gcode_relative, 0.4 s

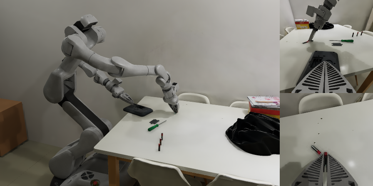R 579 178 20, 17 50 -85, 95 -32 0, 8. L 265 130 56, 87 -21 -44, -24 -97 0, 0. Camera 967 -1675 838, -32 89 -34, 94 34 0

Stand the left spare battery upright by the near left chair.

T1 G91 G1 X-0.8 Y-11.0 Z29.6 A-0.2 B-0.3 C1.0 S0.0
